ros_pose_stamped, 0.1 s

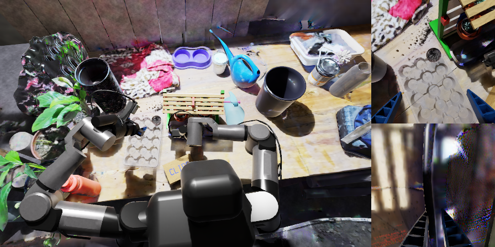R 415 -27 26, 26 2 -96, 96 -10 26, 17. L 420 237 249, 48 -32 -82, -55 -83 0, 90. Camera 19 30 1137, 39 -2 -92, -9 -100 -2
right_pose: {position: {x: 0.4152, y: -0.0269, z: 0.0263}, orientation: {x: 0.735, y: 0.665, z: 0.104, w: 0.082}}
right_gripper: {position: 0.0175}
left_pose: {position: {x: 0.4202, y: 0.2366, z: 0.2488}, orientation: {x: 0.913, y: -0.276, z: 0.289, w: 0.085}}
left_gripper: {position: 0.0902}

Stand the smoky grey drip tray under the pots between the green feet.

right_pose: {position: {x: 0.4152, y: -0.0271, z: 0.0263}, orientation: {x: 0.737, y: 0.663, z: 0.100, w: 0.081}}
right_gripper: {position: 0.0200}
left_pose: {position: {x: 0.4202, y: 0.2367, z: 0.2486}, orientation: {x: 0.913, y: -0.275, z: 0.289, w: 0.085}}
left_gripper: {position: 0.0903}
